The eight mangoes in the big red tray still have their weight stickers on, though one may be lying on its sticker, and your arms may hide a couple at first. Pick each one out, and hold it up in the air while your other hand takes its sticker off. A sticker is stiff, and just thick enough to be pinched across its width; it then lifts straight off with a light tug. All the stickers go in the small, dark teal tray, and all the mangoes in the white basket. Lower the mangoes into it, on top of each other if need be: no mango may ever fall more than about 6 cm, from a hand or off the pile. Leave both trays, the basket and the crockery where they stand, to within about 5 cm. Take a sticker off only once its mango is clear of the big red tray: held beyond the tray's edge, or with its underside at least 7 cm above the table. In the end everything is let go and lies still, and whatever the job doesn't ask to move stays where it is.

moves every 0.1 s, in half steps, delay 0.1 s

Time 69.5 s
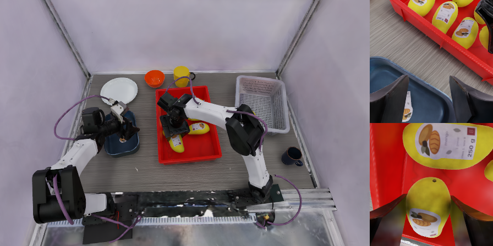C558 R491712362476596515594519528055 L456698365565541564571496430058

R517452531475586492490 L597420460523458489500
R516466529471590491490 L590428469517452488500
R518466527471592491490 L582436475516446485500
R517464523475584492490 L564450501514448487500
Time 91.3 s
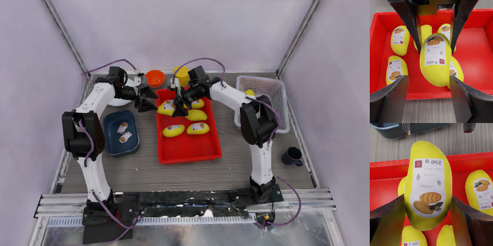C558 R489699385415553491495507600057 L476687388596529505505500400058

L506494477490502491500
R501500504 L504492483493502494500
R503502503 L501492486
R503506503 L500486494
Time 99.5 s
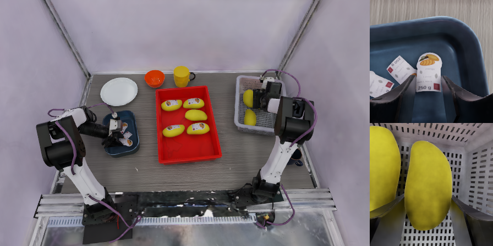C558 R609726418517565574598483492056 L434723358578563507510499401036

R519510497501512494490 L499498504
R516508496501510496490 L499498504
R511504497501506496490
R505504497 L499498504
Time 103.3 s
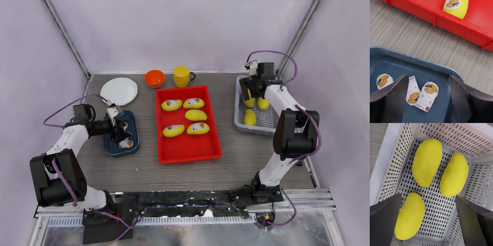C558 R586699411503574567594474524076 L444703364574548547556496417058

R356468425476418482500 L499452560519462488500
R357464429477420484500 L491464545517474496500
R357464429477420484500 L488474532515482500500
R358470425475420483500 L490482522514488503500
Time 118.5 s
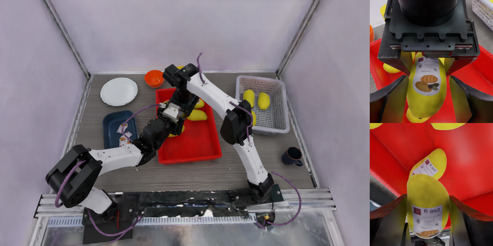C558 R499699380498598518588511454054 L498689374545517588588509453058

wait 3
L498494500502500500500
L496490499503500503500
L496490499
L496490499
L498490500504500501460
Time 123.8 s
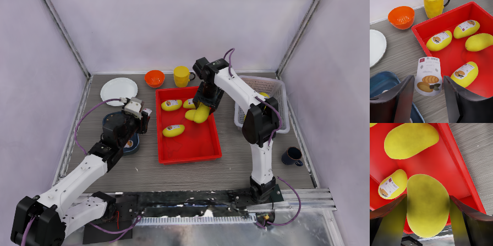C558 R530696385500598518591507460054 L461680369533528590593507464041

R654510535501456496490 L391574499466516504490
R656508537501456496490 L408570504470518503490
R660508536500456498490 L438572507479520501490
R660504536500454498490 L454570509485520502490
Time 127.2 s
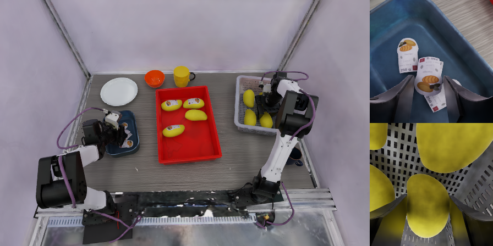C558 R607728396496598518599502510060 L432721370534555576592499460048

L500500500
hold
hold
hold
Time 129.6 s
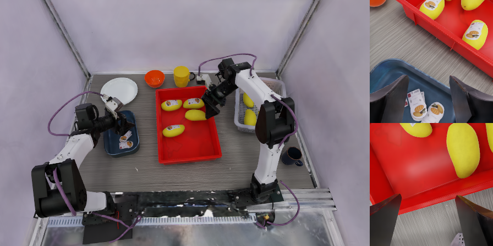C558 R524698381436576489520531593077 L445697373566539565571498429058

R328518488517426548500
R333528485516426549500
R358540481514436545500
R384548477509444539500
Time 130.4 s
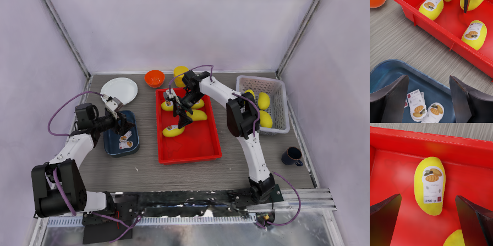C558 R493710377430560462467520592077 L445697373566538565571498429058

R484500490498494510500
R484500490496496509500
R486500488494496509500
R486500488494496507500
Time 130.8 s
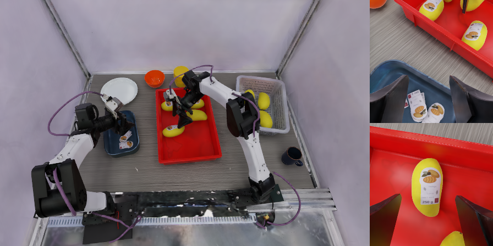C558 R493710378429560462465517592077 L445696373566538565571499429058

R488500489494498507500
R492504492495498503500
R495506495
R497506497
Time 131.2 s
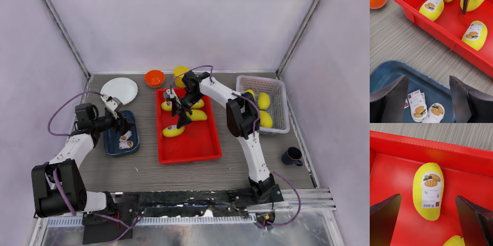C558 R492710377428557460464518592077 L445696373566538565571499429058

R499504498
hold
hold
hold
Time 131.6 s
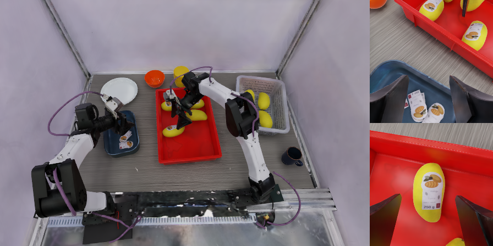C558 R491711377428556459464519591077 L445696373566538565571499429058

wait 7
R500496502
R500496502
hold
hold
hold
hold
hold
hold
R503522497500502502500
R504544491
R508560485500504502500
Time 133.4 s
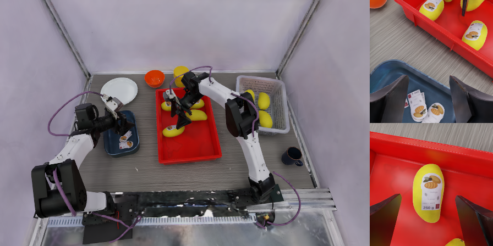C558 R491711377428556460463519591077 L445696373566538565571499429058

R505558489
R499544498505504505500
R495532505508502508500
R495530503508502508500
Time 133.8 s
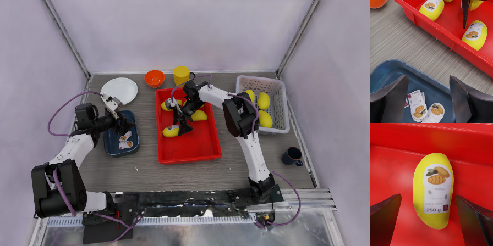C558 R493722374428556459465522591077 L445696373566538565571499429058

R498530500505502505500
R498520500503502505500
R496510501
R498506500
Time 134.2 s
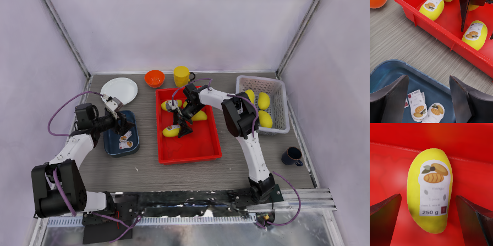C558 R493726374427556460464519592077 L445696373566538565571499429058

R499506496
R501506494
R501506494
R501502494
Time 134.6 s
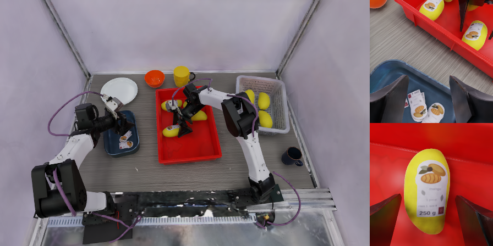C558 R493726374427556461465519592077 L445696373566538565571499429058

hold
R498494500
R498492500
R498490500
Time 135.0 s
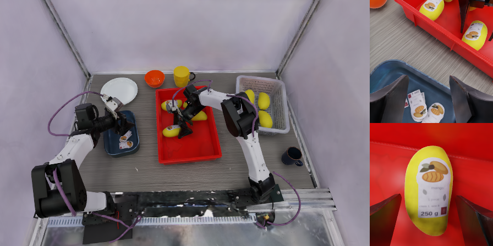C558 R493727374427556461465519592077 L445696373566538565571499429058

R498490500
R498490500
R498492501
R500492502
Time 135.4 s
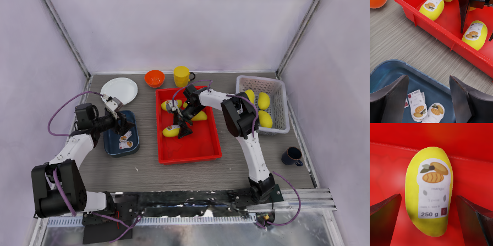C558 R493727373427555460465520592077 L445696373566538565571499429058

R500494502
R500494502
R500494502
hold
hold
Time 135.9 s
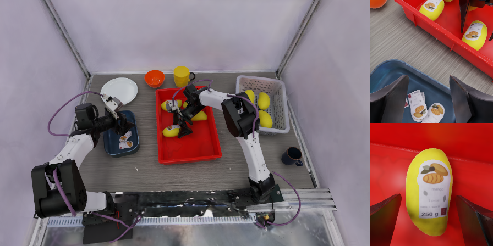C558 R493726374427555461465519592077 L445696373566538565571499429058

hold
hold
R500500500500500500460
R500500500500500500460
R500500500500500500460
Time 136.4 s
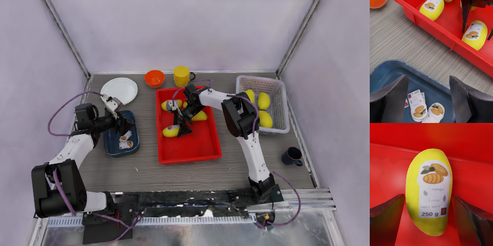C558 R493726374427555461465519592054 L445696373566538565571499429058

R500500500500500500460
R500500500500500500460
R500500500500500500460
R499478504 L513494505497510497500
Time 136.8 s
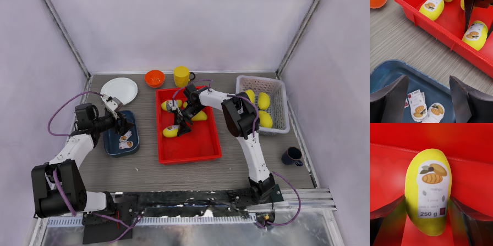C558 R493726373427555460465519592053 L445696373566538565571499429058

R498456508 L525488508493518494500
R498418510503506503490 L551476519486538488500
R497388514506512508490 L574462527482556483500
R500376508512530517490 L591458525476568480500
R500378506516546525490 L598460512473574477500
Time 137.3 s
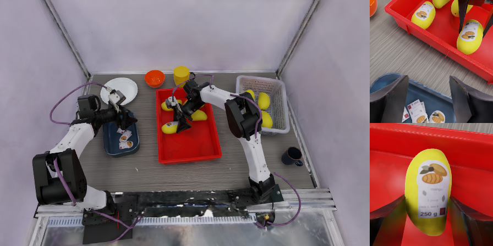C558 R492713375424554465468515594053 L452691380577539550557493418058

R491408512516552529490 L602466497469576474500
R469428540519552530490 L604468489466576473500
R458454562519544523490 L604478479466566473500
R464482561515536516490 L603486468467556475500
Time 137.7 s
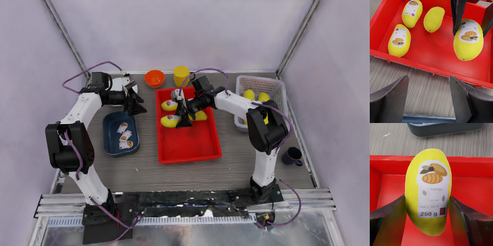C558 R492699372413546483485507599053 L464687386590537522529484406058

R474496547510526509490 L582496454470536478500
R484500537509518504490 L560496459477522484500
R492502531508514502490 L533492469485510486500
R496504526508510500490 L517490482489504487500
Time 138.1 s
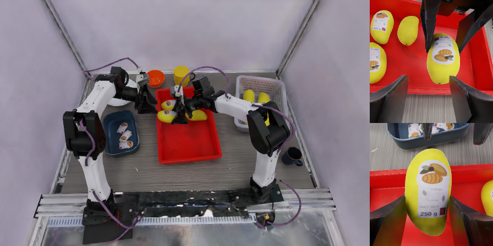C558 R489697376409541492494506600053 L477687383594534500510475404058

R497506522508510500490 L508490485489502487500
R497508522509510498490 L508490485488502489500
R498508518509508498490 L507486489490502489500
R499506514506504500490 L507486489490502489500
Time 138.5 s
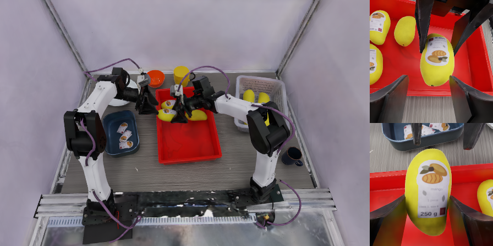C558 R488698378409542496497503600053 L477688382594533500509473404058

R498504508 L506488491492502490500
R500504502 L504492493494502492500
R502506500 L503496497495500495500
R502508499
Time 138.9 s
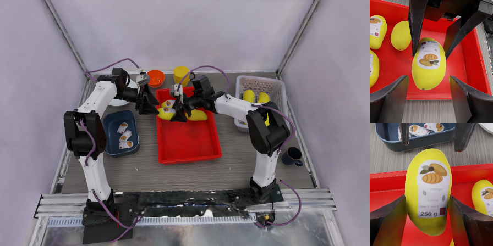C558 R488697379409541498498501600053 L478686381596529498507471405058

R502506499
R500506498 L497504503
R500506498 L497506503
R500504498 L497506503
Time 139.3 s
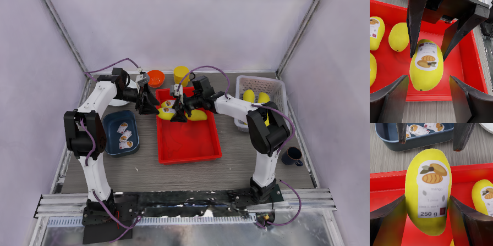C558 R488697379409541498498501600053 L478685381596528498507469405058

R500504498 L499506504
R500504498 L498506501
R500504498 L498504501
R500504498 L498504501
R500504498 L498504501
R500504498 L498504501
R500504498 L500504502
R500504498 L500504500
R500504498 L500504500
R500504498 L500504500
R499504498
R499504498
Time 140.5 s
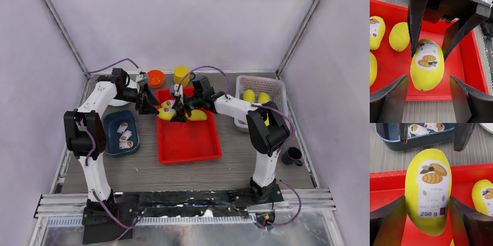C558 R488698379409542497498501600053 L478686381596528498507469405058

hold
hold
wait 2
L516510500
L534518502500500502500
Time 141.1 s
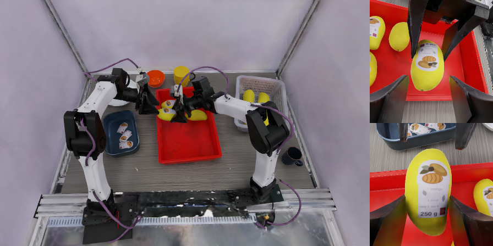C558 R488698378409542497497502600053 L478686381596528498507469405058

L547522501
L553512503
L548498506508502502500
L537490507510500502500
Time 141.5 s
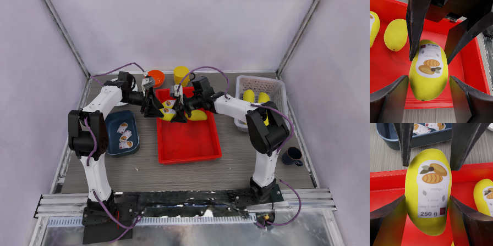C558 R488698378409542497497502600053 L485692380596529496507464407058

L523480508510498500500
R498496500 L517482504512500501500
R496494499 L512478503512500501500
R494492499 L512474503514502501500
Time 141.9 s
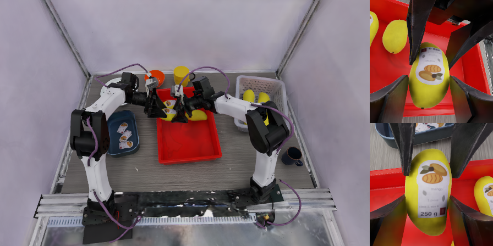C558 R489699379410542497498503600053 L486693381596529497508462408058

R496492499 L510476502514502501500
R496492499 L510476502514502501500
R496492499 L508476502514502501500
R496492499 L505476503512500501500
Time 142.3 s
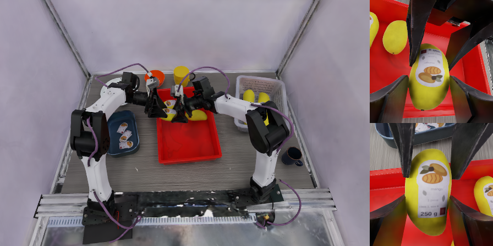C558 R489699379409542497498503600053 L487692381595530497508465407058

R498492500 L501482502508500500500
R503494505 L495490503
R504494507 L496500501
R505496505 L496504499
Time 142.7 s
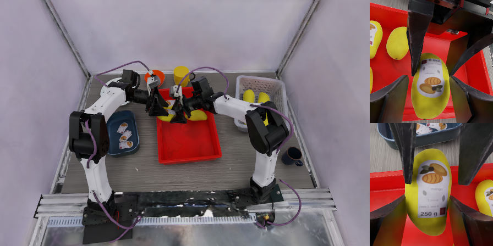C558 R488699378409542496497502600053 L488690381595530498508470405058

R503496503 L499504498
R503496503 L499504498
R503496503 L500504498
R501496502 L500504498
R501496502 L500504498
R503496503 L500504498
R501496502
R501496502
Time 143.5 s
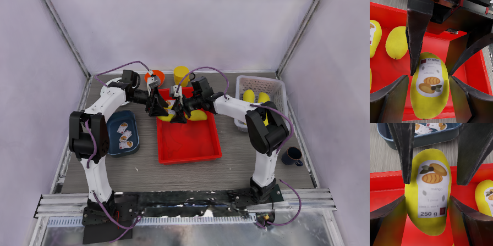C558 R488699378409542496497502600053 L488690381595530498508469405058

hold
hold
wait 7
L500502500500500500460
L500502500500500500460
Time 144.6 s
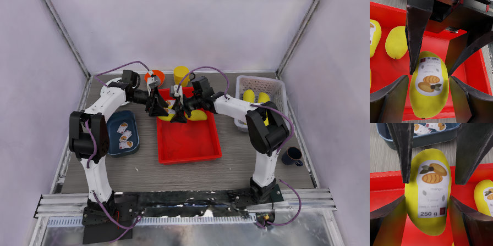C558 R488698378409542497497502600053 L488690381595530498508469405053

L500502500500500500460
L500504502500500500460
L500504502500500500460
L498504501500500500460
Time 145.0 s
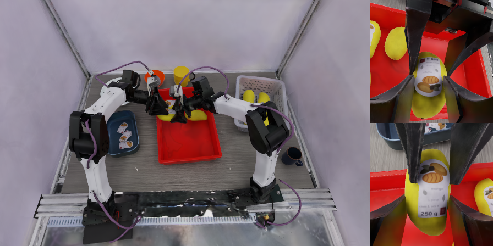C558 R488698378409542497497502600053 L488690381596529498507468405041

L500494500
L502484500
L500470502
L498460501
L477452500
L457454498
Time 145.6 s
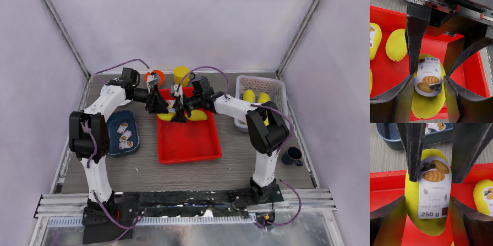C558 R488698378409542497497502600053 L488686381596529498507469405041

R525500506498510500490 L424464498501498502490
R550500515497520497490 L400476496503496505490
R602502530493542494490 L374506491508494510490
R642508542489560493490 L364532482508492516490
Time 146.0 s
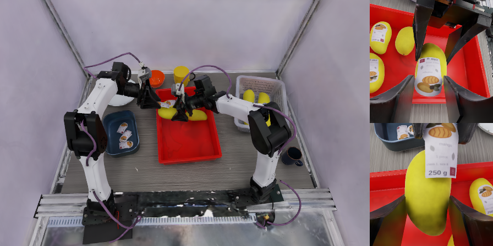C558 R491696380409541501501500600053 L478681384595531501510473404041

R668516554488574491490 L362558476511494521490
R674518562488580491490 L359570477514494526490
R670522561486580490490 L364586476516494529490
R669528559484580490490 L366598477514494528490
